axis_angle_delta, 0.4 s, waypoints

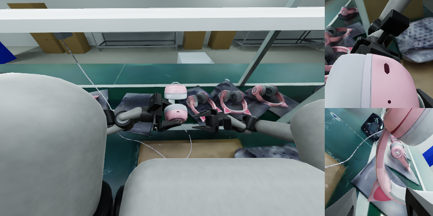R 335 -81 178, -6 100 -5, 72 7 69, 44. L 309 5 252, 3 -99 -12, -97 0 -24, 61. Base. Camera 65 62 552, 69 0 -72, 0 -100 0

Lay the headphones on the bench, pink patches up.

right position: 0.0 0.0 0.0; rotation: -0.96 -0.10 -0.25 0.2; gripper: 4.5
left position: -0.4 -0.3 0.3; rotation: -0.99 -0.17 -0.04 1.0; gripper: 4.5
base: 0.0 0.0 0.0
